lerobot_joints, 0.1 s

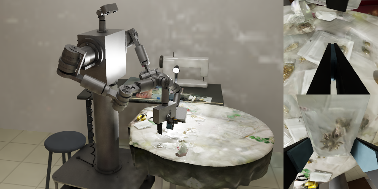R joints 155 -103 14 52 59 -90 -94, 429 -122 70, 0 0 -100, -40 -91 0, 69. L joints -119 -103 137 -53 -54 48 59, 445 -25 25, 6 -77 -63, -100 -7 -1, 0. Camera 857 -1679 869, -32 88 -34, 94 34 0
{"right_j1.pos": 154.7, "right_j2.pos": -103.3, "right_j3.pos": 14.2, "right_j4.pos": 52.0, "right_j5.pos": 58.6, "right_j6.pos": -89.7, "right_j7.pos": -94.0, "right_grip.pos": 84, "left_j1.pos": -118.9, "left_j2.pos": -103.5, "left_j3.pos": 136.5, "left_j4.pos": -53.4, "left_j5.pos": -53.9, "left_j6.pos": 48.4, "left_j7.pos": 59.0, "left_grip.pos": 0}

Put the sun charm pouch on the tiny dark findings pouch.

{"right_j1.pos": 154.1, "right_j2.pos": -102.7, "right_j3.pos": 14.0, "right_j4.pos": 54.7, "right_j5.pos": 58.2, "right_j6.pos": -90.3, "right_j7.pos": -94.5, "right_grip.pos": 78, "left_j1.pos": -118.9, "left_j2.pos": -103.5, "left_j3.pos": 136.5, "left_j4.pos": -53.3, "left_j5.pos": -53.9, "left_j6.pos": 48.4, "left_j7.pos": 59.1, "left_grip.pos": 0}
